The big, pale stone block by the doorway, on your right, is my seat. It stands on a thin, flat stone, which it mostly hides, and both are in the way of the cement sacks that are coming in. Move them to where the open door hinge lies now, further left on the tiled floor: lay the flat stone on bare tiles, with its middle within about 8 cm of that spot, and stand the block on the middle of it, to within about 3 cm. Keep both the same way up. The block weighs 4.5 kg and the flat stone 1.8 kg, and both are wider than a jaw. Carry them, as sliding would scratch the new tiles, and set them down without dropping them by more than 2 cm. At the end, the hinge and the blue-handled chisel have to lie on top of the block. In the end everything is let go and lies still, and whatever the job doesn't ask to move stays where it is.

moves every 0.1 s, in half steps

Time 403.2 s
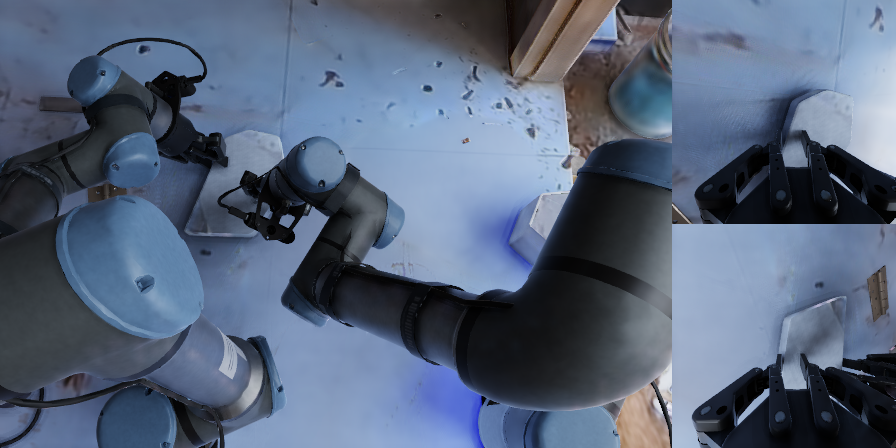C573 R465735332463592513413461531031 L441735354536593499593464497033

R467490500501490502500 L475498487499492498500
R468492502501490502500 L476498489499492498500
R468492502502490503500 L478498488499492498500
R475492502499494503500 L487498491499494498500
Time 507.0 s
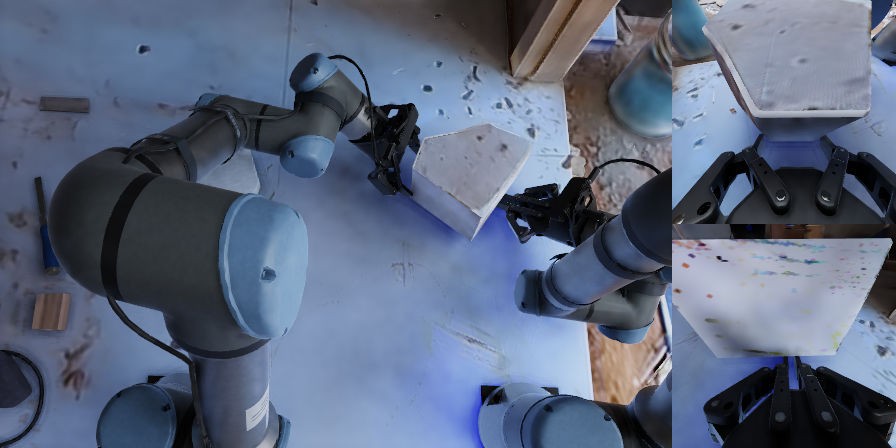C573 R579738335434556551561500579011 L541736346564572472463497407085

R485496503503498501500 L492492498
R485496503 L492492498
R487496501 L492492498
R487496501 L493494500502498499490
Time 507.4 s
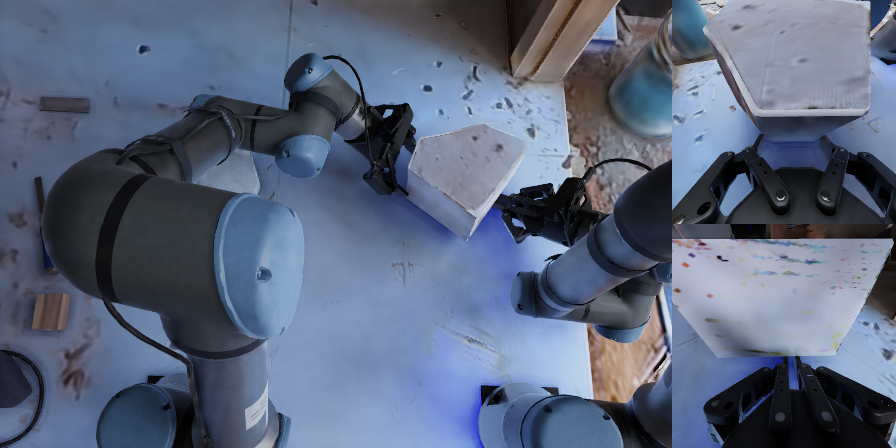C573 R577738336434556550561500579011 L539736346564572472463497407085

R485494503 L492492498
R485496503500498500500 L493494500
R484496501 L491492501
R484496501 L493492500
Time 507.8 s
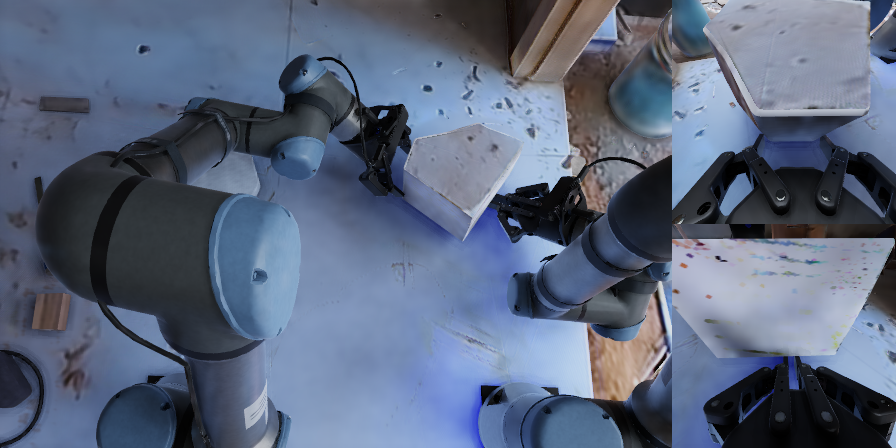C573 R575739336434557550561500580011 L537736346564572473464497407085

R484492501 L491492501
R485494503 L493492500
R488494500 L496494500
R489496502 L497492499
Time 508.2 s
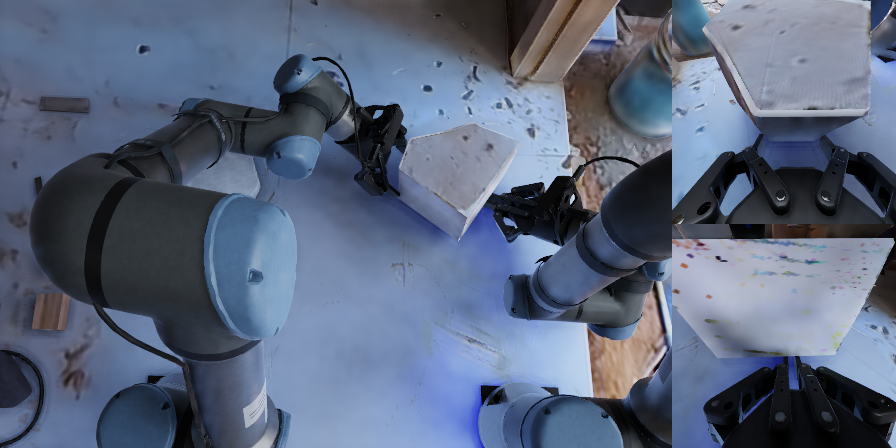C573 R573738336434557550561500580011 L535736346564572473464497407084

R491496501503498501500 L497494499
R489496502 L496492500
R489496502 L497494499
R489494502 L497492499
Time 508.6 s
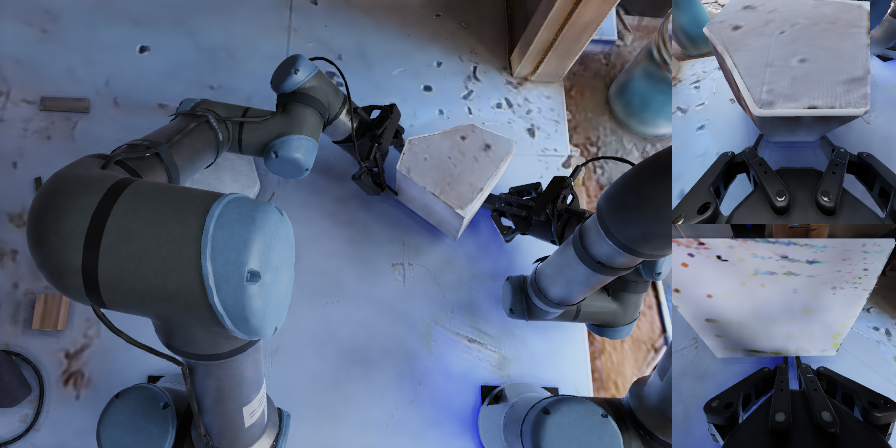C573 R572738336434557550560500580012 L534736346564572473464497407084

R491494501 L497494499
R491494501 L497492499
R492494503 L499494498
R492494503 L497494499
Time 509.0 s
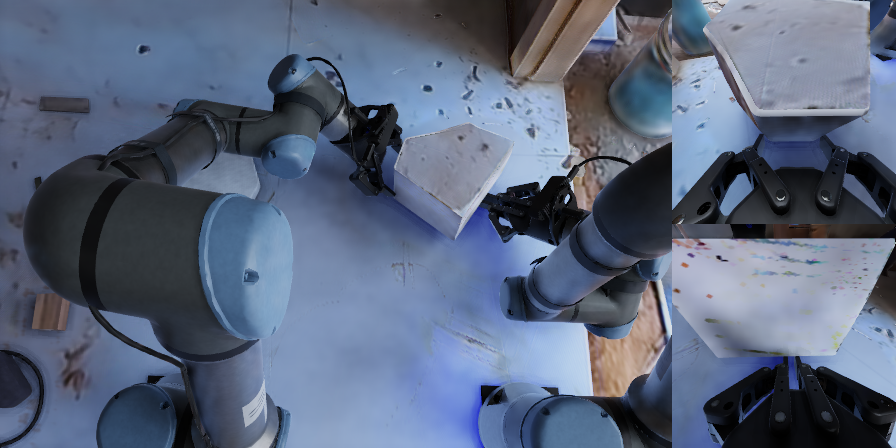C573 R571738336434556550560500580012 L533735346564572473464497407084

R491496501 L499494498502498499490
R491496501 L497494499
R492496503501498502500 L499494498
R492494503 L500492500
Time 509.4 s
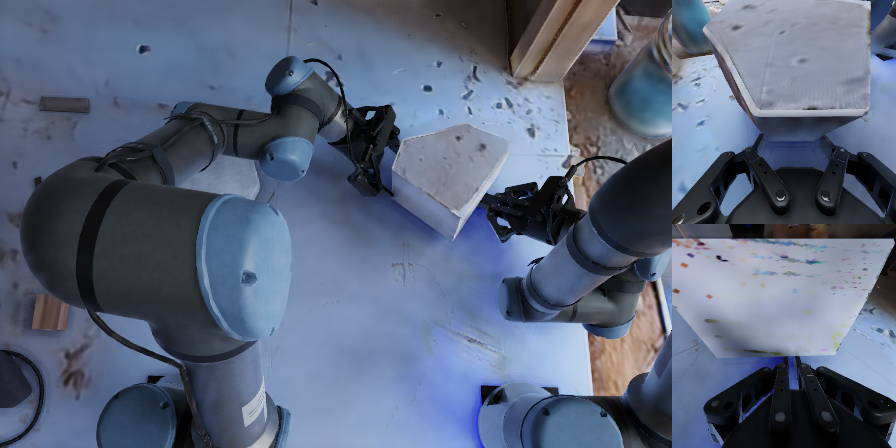C573 R570739336434557549560500580011 L532736346564572474465497406084

R491494501 L500492500
R491492501 L498492501
R491492501 L498494501
R492494503 L498494501
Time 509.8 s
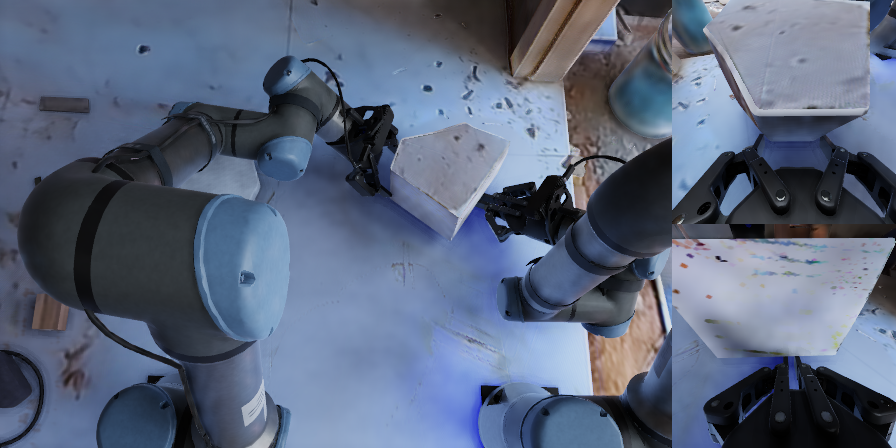C573 R569738336434557549560500580011 L531735346564572474465497406084

R494494502 L500494500
R496494500 L503494501
R497494502 L503492501
R497494502 L504494500
R497494502 L504494500
R497494502 L504494500
R497494502 L504494500
R497494502 L504494500
R497494502 L503494501
R495494503 L500494500
R492494503 L498494501
R492494503 L497494499499500498490
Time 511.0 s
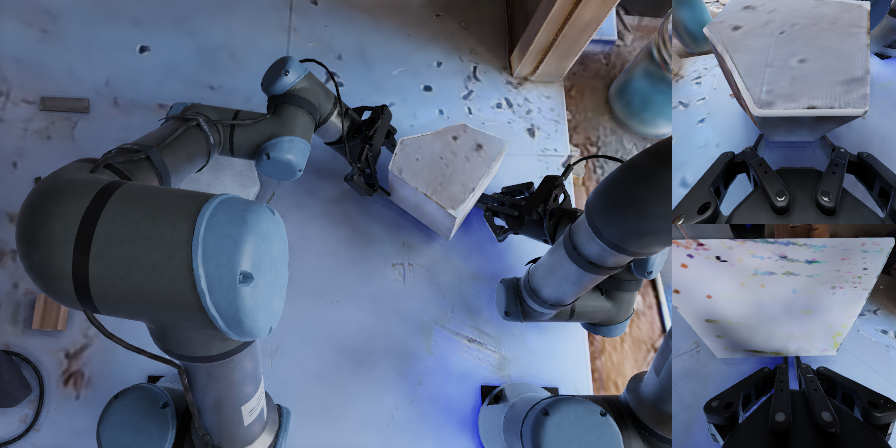C573 R569738336434556549560501580012 L530735346564572474465497406084

R489494502 L496496500
R489496502 L494496499
R488496503 L493496500
R487496501 L493496500
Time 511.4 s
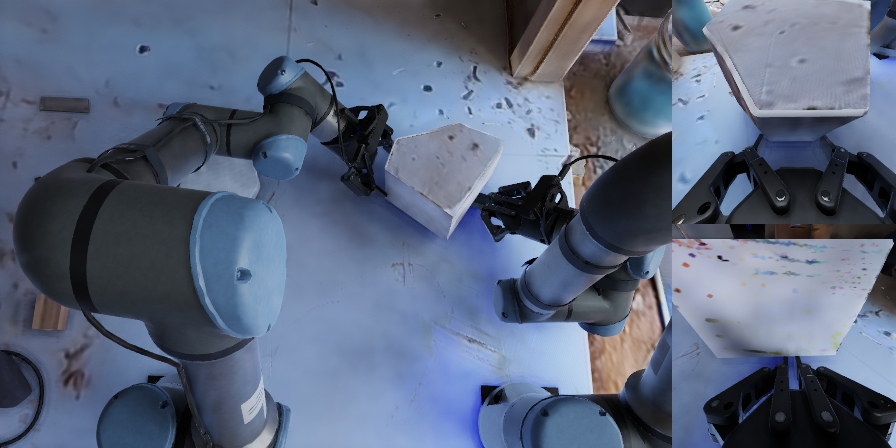C573 R567738336434556549560500580012 L529736346565572474466496406084

R485494503503498501500 L491494501501500497490
R485494503 L490494499
R485494503 L490494499
R486496504 L493494500501498497490
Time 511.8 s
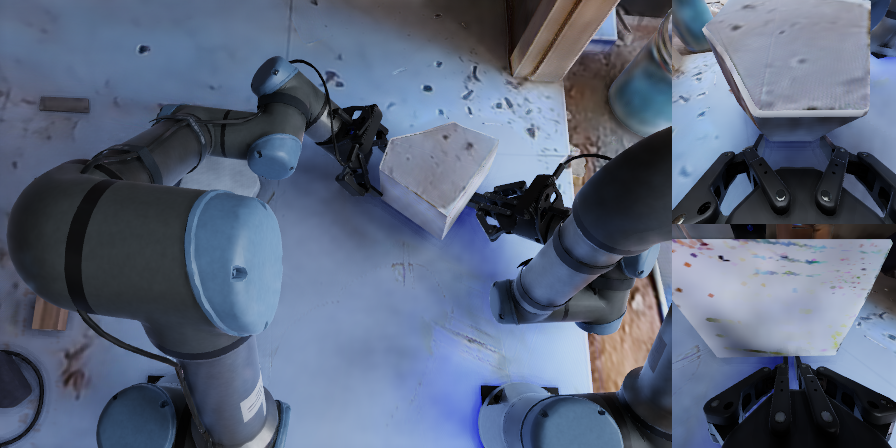C573 R565738336433556549559500581012 L527736346565571474466497406084

R488496503 L493496500
R485496503 L492494498
R485494503 L493494500
R485494503501498502500 L490494499
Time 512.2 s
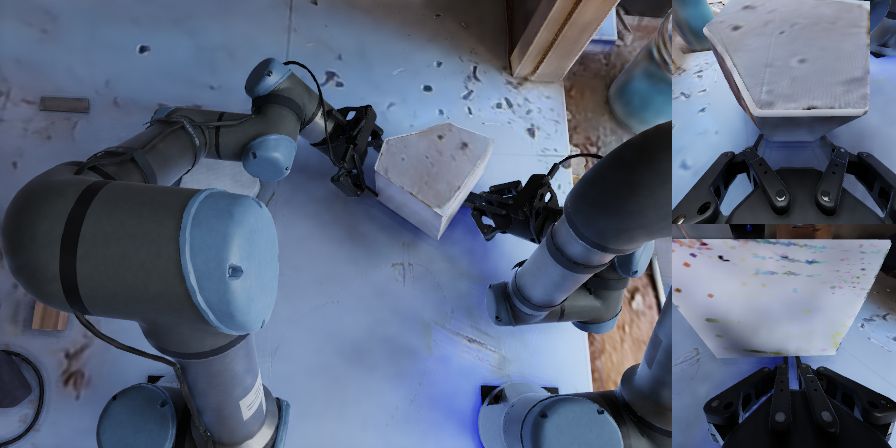C573 R563738336433556549559500581012 L524736346566571474467496406084

R487494501 L493494500
R485494503 L490494499
R485494503 L491494501
R485494503 L490494499501498497490
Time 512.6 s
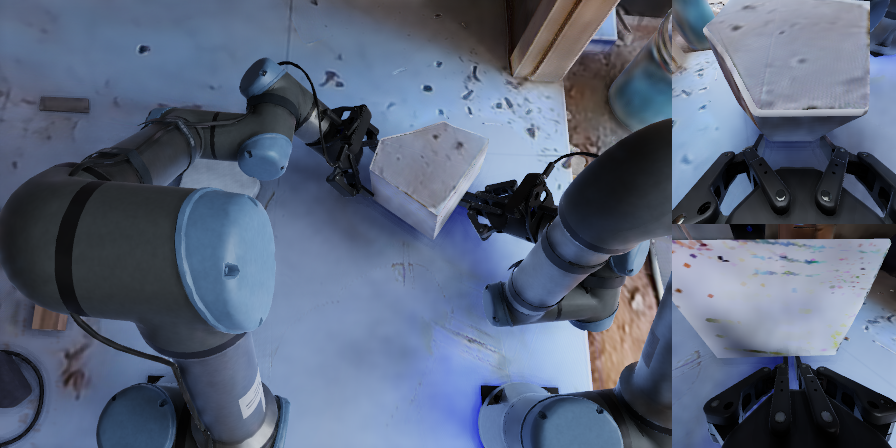C573 R561738337433556548559500581012 L522736346566571474467496406084

R485496503503498501500 L492494498
R485496503 L492494498
R485496503 L493494500
R485494503 L491494501
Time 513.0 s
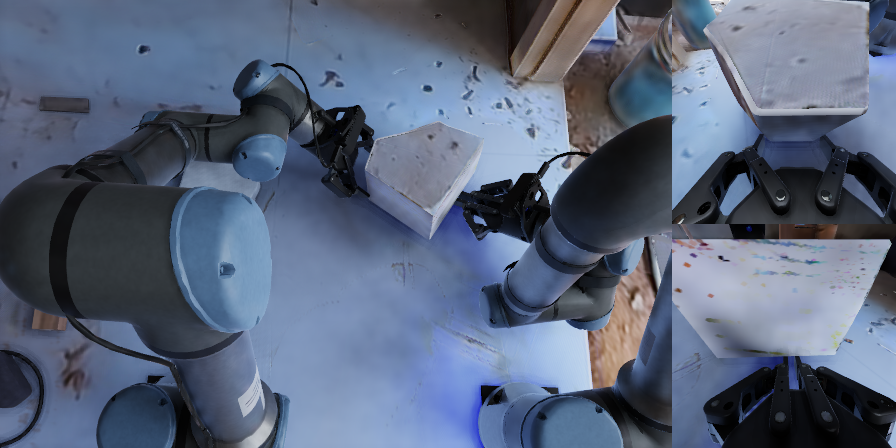C573 R559738337433556548558500581012 L520736346566570475467497406084

R485494503 L491494501
R485494503 L491494501
R485496503 L492494498
R485496503501498502500 L492494498
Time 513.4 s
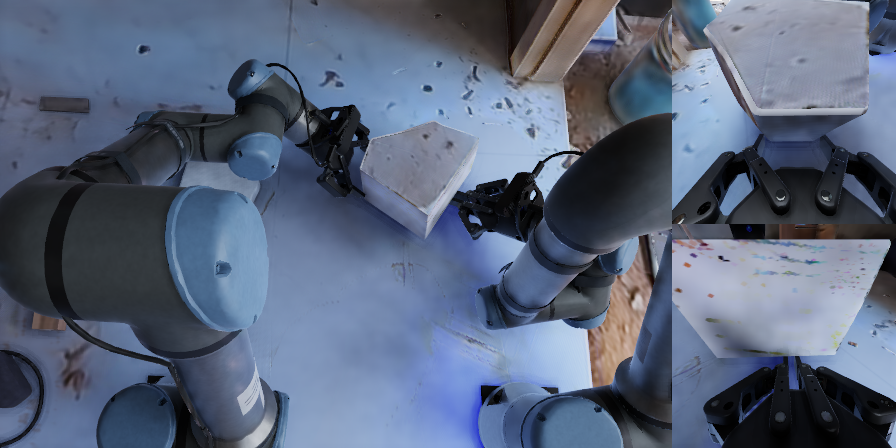C573 R556738337433556548558500581012 L518736346567570475467497406084

R487496501 L492494498
R485494503 L492494498
R485494503 L490496499
R485494503 L490496499500498500490
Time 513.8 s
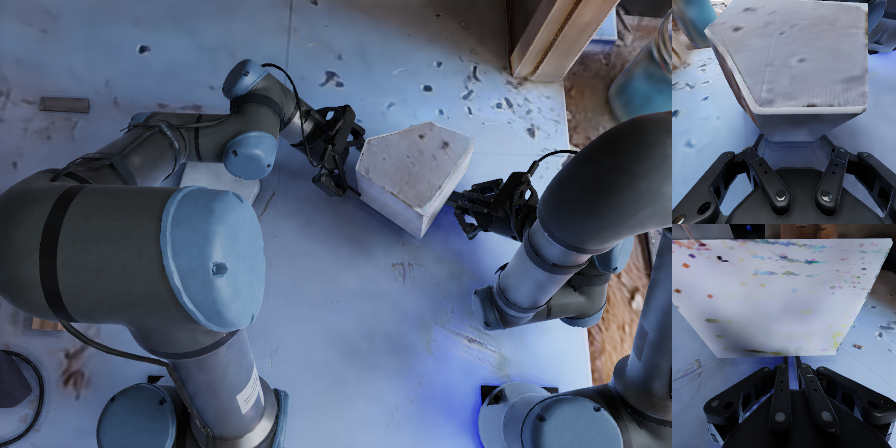C573 R554738337432556547558501582012 L516736346567570475468497405084

R485494503503498501500 L492496498
R485494503 L492494498
R485494503 L490494499
R485494503 L490494499
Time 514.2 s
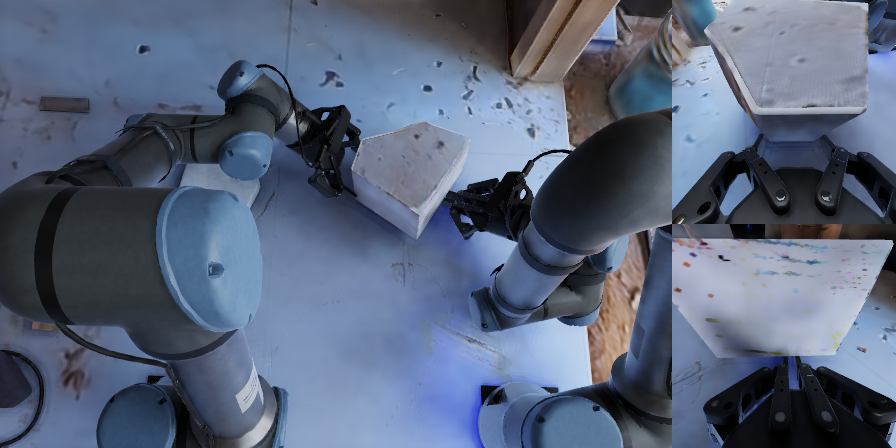C573 R553738337432557547557500582012 L514736346566570475468496405084

R485494503 L490496499
R485494503 L490496499
R485494503 L490496499
R485494503503498501500 L490494499
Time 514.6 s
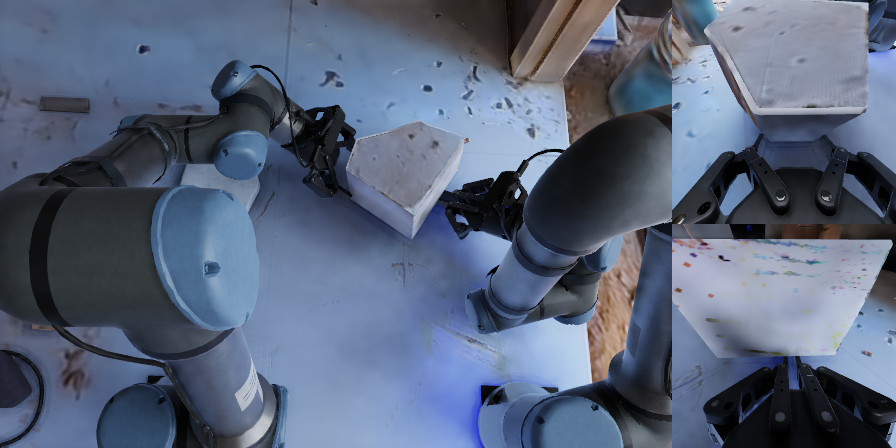C573 R550738337432556547557500582012 L512736346567570475468496405084

R485494503 L492496498
R485496503 L492496498
R485494503 L490496499
R485494503 L491494497502498499490
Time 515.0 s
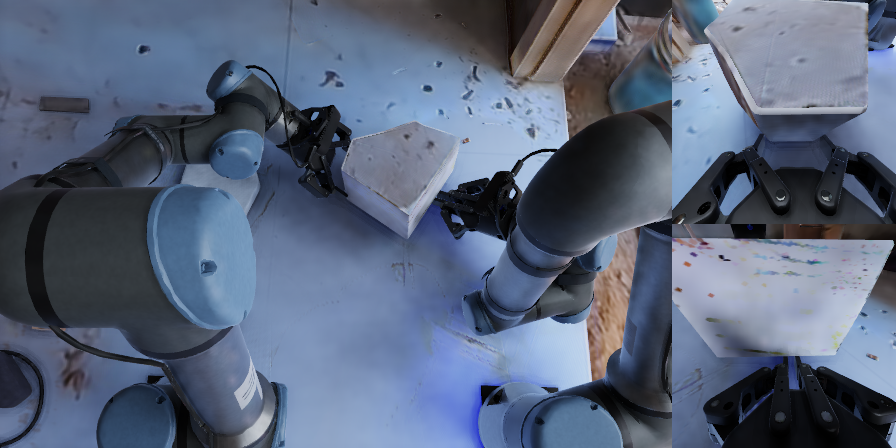C573 R548738337432557547557500582012 L510736346567570475468496405084

R485494503501498502500 L489494498
R486494504 L492496498
R486494504 L491496501
R486494504 L491496501
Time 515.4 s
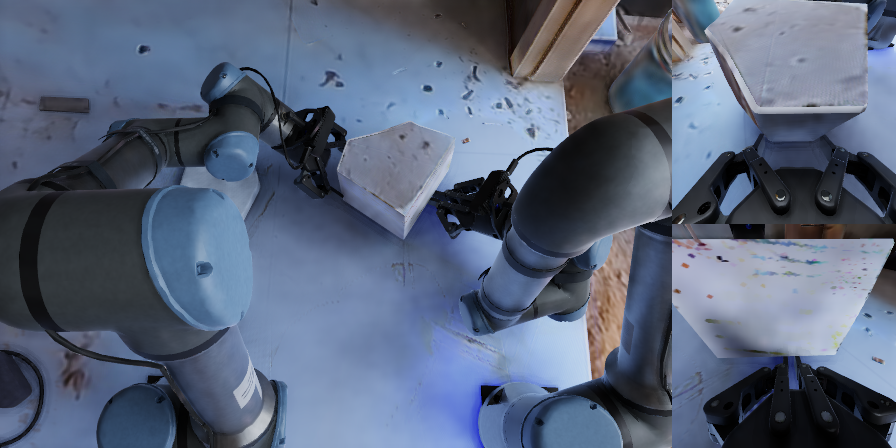C573 R546739337432557546556501583012 L507736345567570476469497405084

R485492503 L490496499
R485492503 L490496499
R488492503 L494496499
R489494502 L494496499
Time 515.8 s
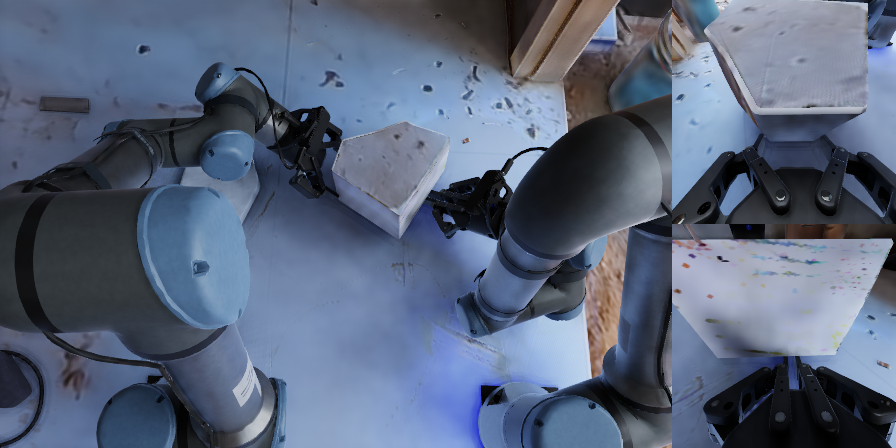C573 R544738337432557546556500583012 L506736345567570476469497405084

R491494504503498501500 L496496498
R489494502 L494494499
R491494504 L494494499
R491494504 L494496499500498500490
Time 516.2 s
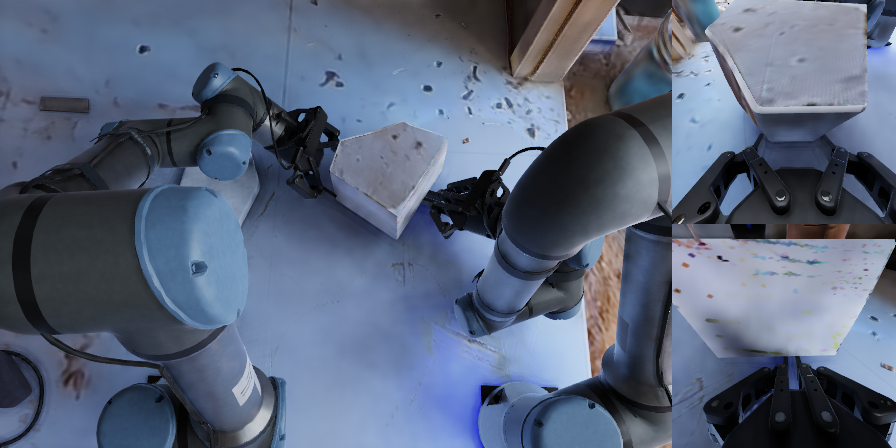C573 R543739337432557546556500583012 L504735345567570476469497405084

R491492504 L494496499
R492492503 L497496499
R492492503 L497496499
R492492503 L497496499
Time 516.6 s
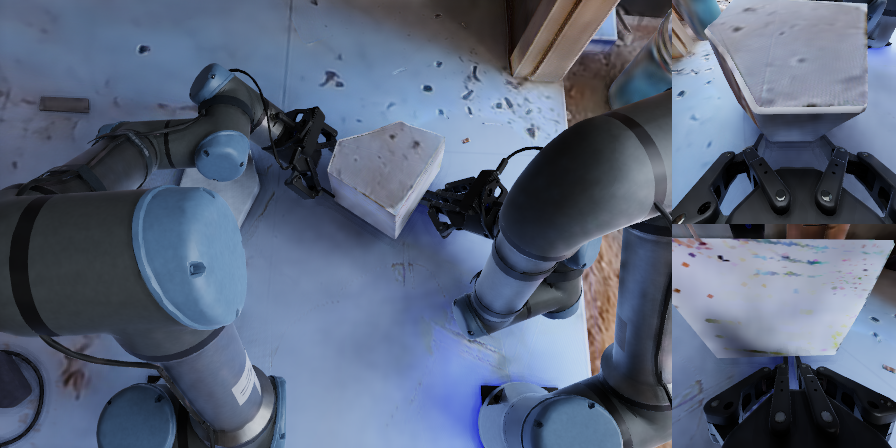C573 R542738337432557546556500583012 L503736345567571477470496405084

R491494504 L496496500
R491492504 L496496500
R492492503 L498496501
R492492503 L498496501
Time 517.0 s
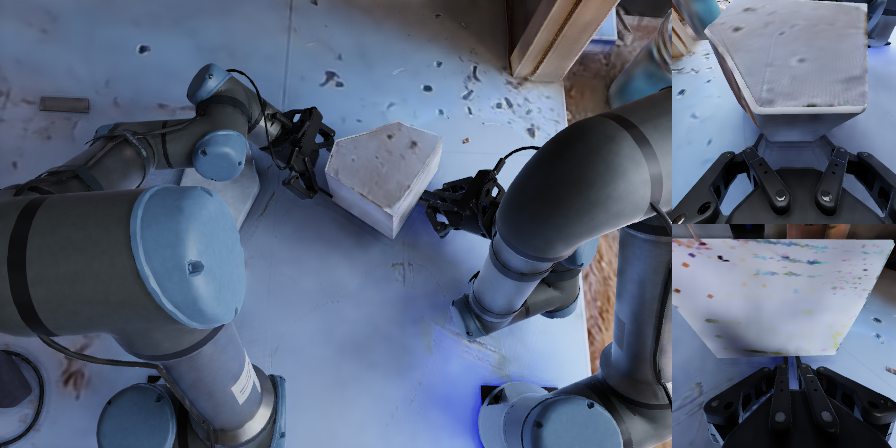C573 R541739337432557546556500583012 L502736345567571477470496405084

R492492503 L497494499
R491492504502498503500 L497494499
R492492503 L500494500
R494494502 L500496500
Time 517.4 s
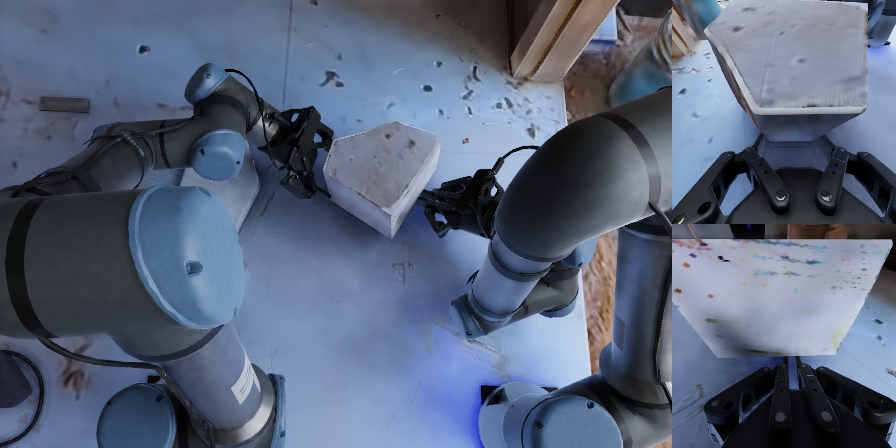C573 R540738338431556546555500583012 L502735345567571477470496405084

R494496502 L499496498
R494494502
R495494503
R497494502
R497494502 L503496501
R497494502 L503496501
R498494504 L503496501
R497494502 L503496501
R497494502 L503496501
R497494502 L502496499
R495494503 L500496500
R492494503 L497496499
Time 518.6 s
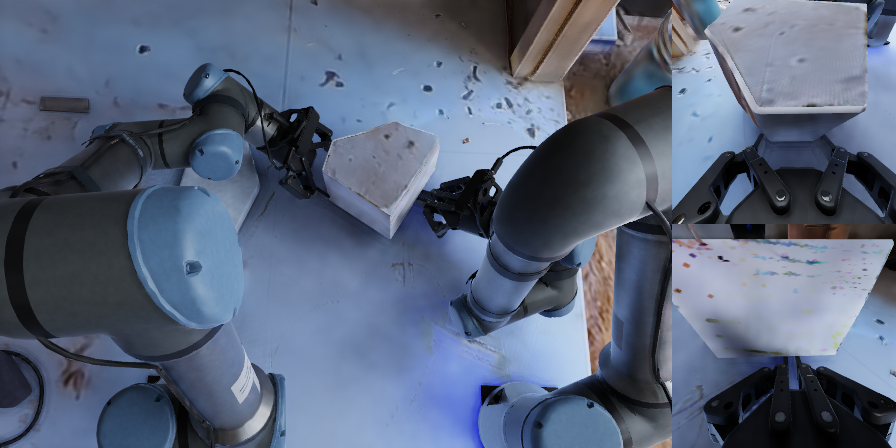C573 R540738337431556545555500583012 L501735345567571477470496405084

R492494503 L496496500
R489494502 L494496499
R489492502 L493494500
R487492501 L490494499
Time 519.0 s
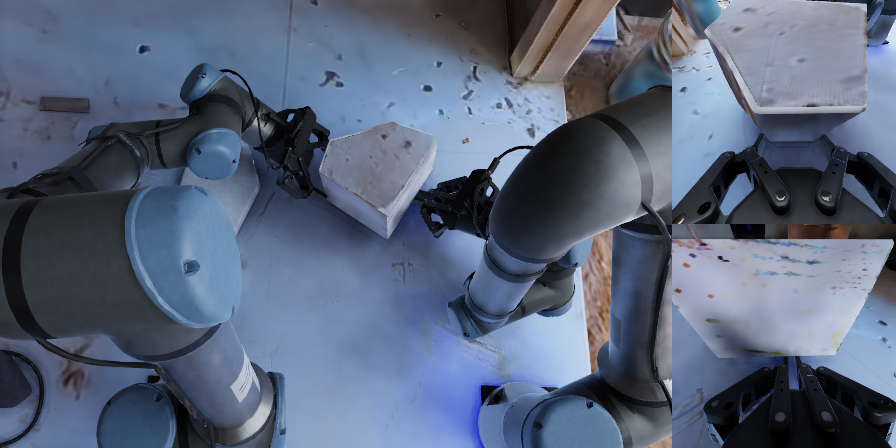C573 R538738337431556545555501583012 L500735345567570477470496405084

R488492503 L490494499502498499490
R486492504 L490496499
R486492504503498501500 L490494499
R485492503 L491494501
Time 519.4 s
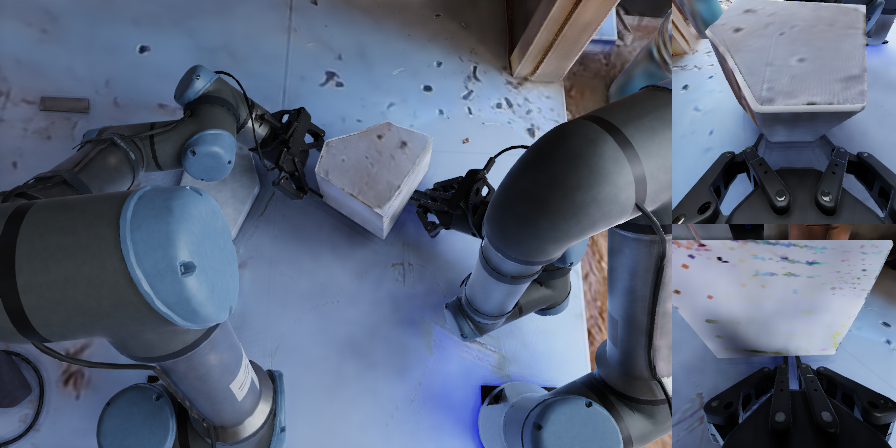C573 R536738337431557545555500584011 L497735345567571477471497404084

R485492503 L490494499
R485492503 L490496499501500502490
R485490503 L490494499
R483490504 L490494499
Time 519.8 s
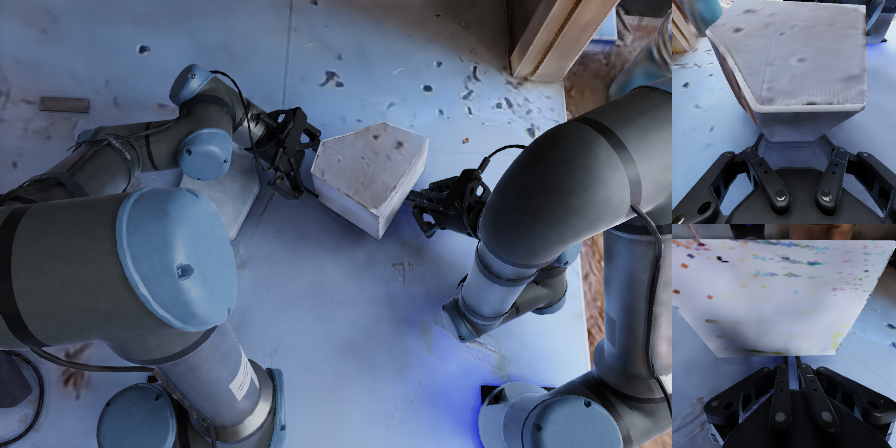C573 R534738337431557545555500584011 L495735345567571478471497404084

R483490504 L488494500
R483490504 L488494500
R485490503504498502500 L490494499502498499490
R486490504 L490494499
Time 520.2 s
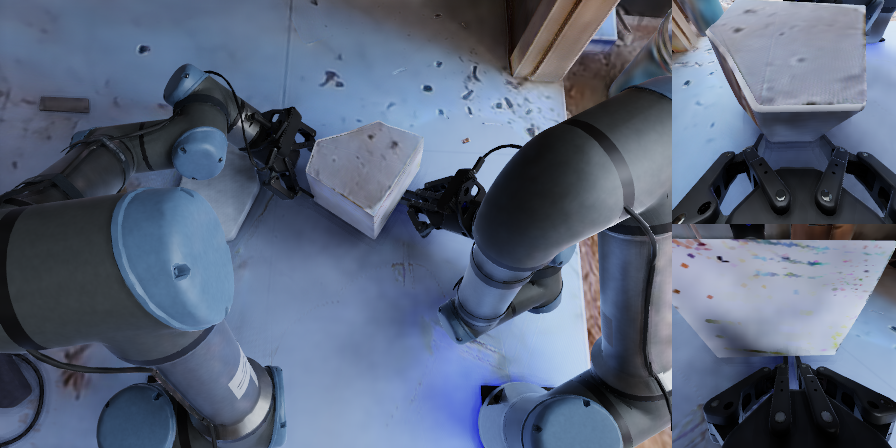C573 R532738337431557545554500584012 L493734345567571478472497404084

R486490504 L490494499
R485492503 L490494499
R485492503 L490496499
R485492503 L490496499501498502490
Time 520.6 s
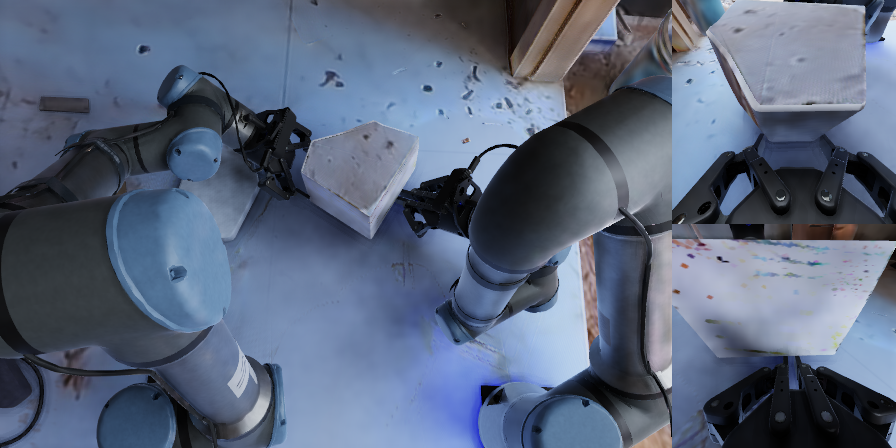C573 R530738337431557544554500584012 L491734345567571479472497404084

R485492503 L490496499
R483490504502498503500 L488494500
R483492504 L488494500
R483492504 L490494499
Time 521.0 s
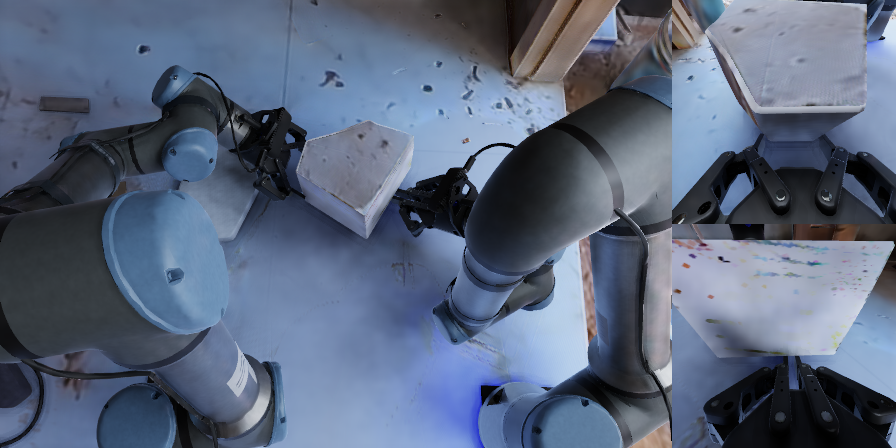C573 R528738338430556544553500585012 L489734345566572479473497404084

R485492503 L490494499
R485492503 L490496499
R485492503 L490496499
R485492503 L490496499
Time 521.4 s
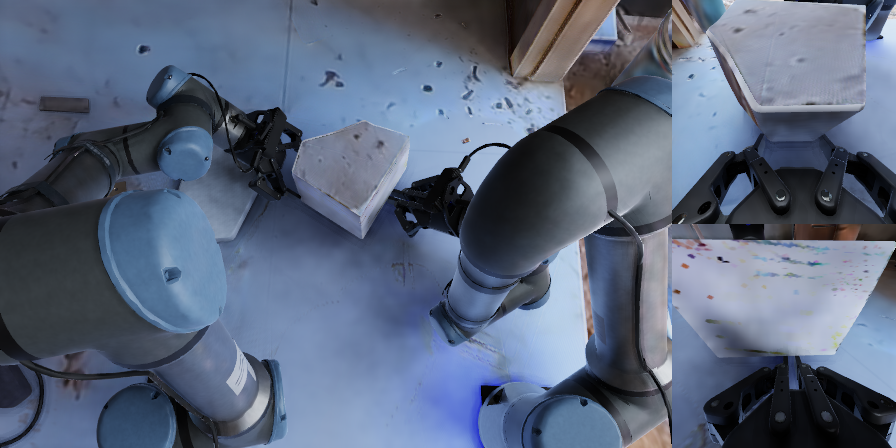C573 R526738337430556544553500585012 L487734344566572479473497404084

R485490503503498501500 L490494499
R485490503 L490494499501498502490
R483490504 L489494498
R483492504 L489496498
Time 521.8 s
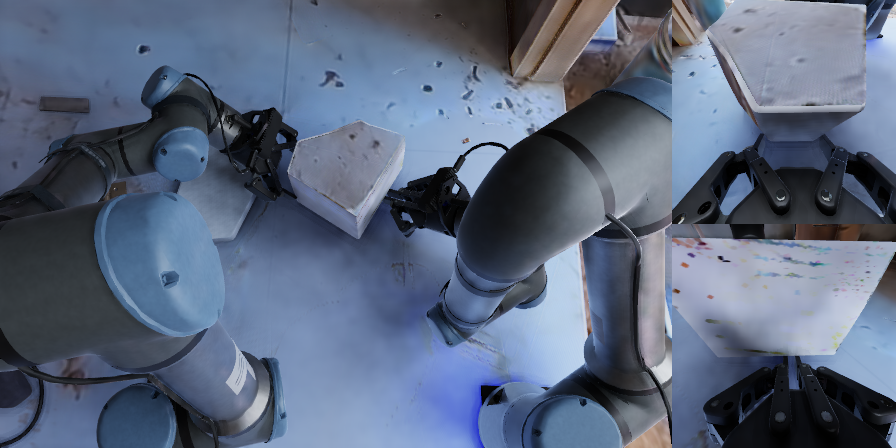C573 R524738337430557544553500585012 L485733344566572480474497404084

R483492504 L490496499
R485492503 L492496498
R485490503502498503500 L490494499
R485490503 L489494498
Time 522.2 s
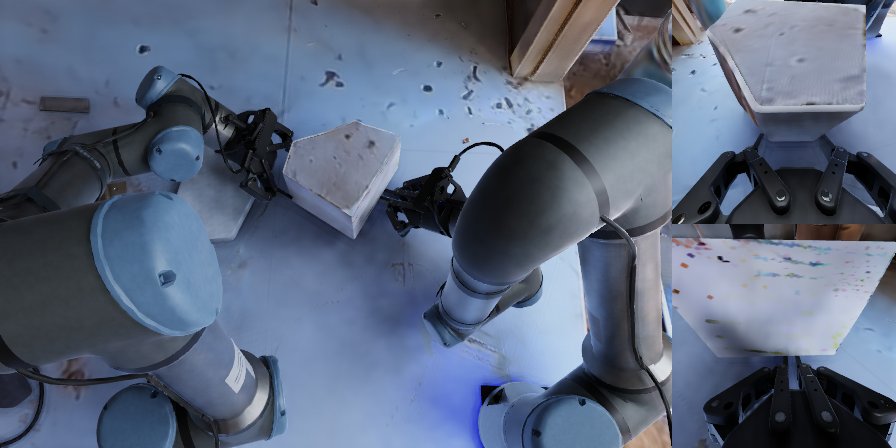C573 R522738337430557543553500585012 L483733344566573480474497403084

R483490504 L489494498
R485492503 L489496498503500501490
R485492503 L492496498
R485492503 L492496498
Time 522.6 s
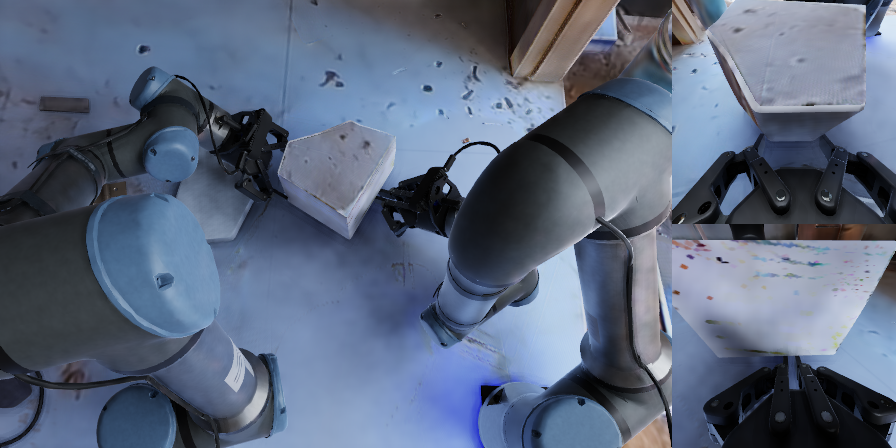C573 R520737337429556543552500585012 L480733344566573481474498403084

R483492504 L490496499
R483490504501498502500 L489496498500498500490
R483490504 L489496498
R485490503 L491494497
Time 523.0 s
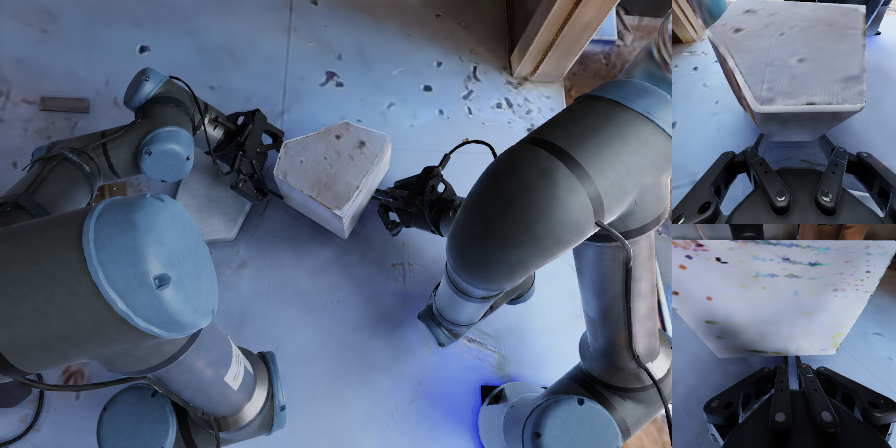C573 R518737337429557542552501586012 L478733344566573481475497403084

R483490504 L490496499
R485490503 L490494499
R483490504 L490496499
R488490503 L494496499
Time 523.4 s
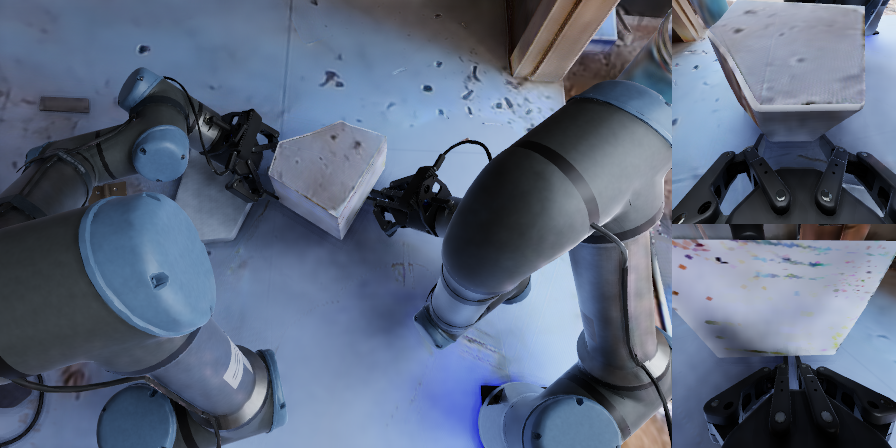C573 R516737337429557542552501586012 L476732343566573481475497403083

R489490505 L494496499
R489490502504498502500 L494496499501500502490
R488490503 L494496499
R489490502 L494496499
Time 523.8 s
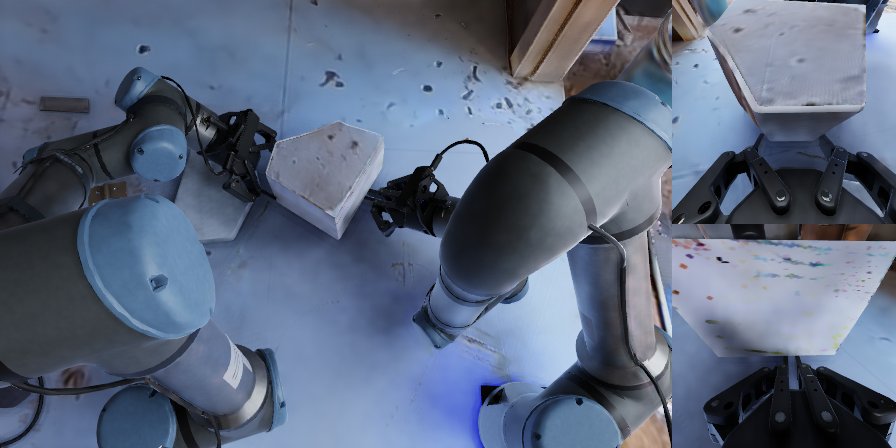C573 R514737337429557542551500586012 L475732343565574482475498403083

R489490505 L494496499
R488490503 L494496499
R491490504 L497496499
R492492503 L496496498
